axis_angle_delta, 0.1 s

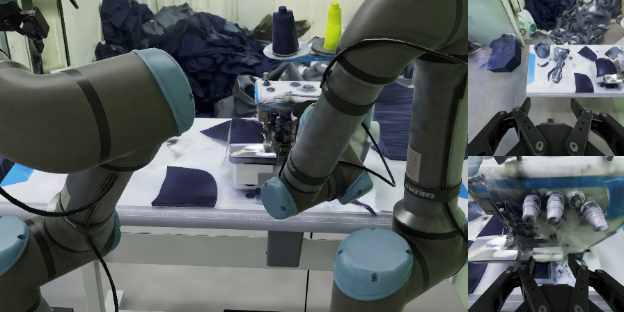R 488 -235 105, 73 0 -68, 0 -100 0, 75. L 375 367 410, 48 -2 -88, -1 -100 1, 87. Camera -727 -128 801, 87 5 -49, 6 -100 0

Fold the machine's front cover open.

right position: -0.8 0.0 -0.3; rotation: -0.09 1.00 0.00 1.8; gripper: 3.4
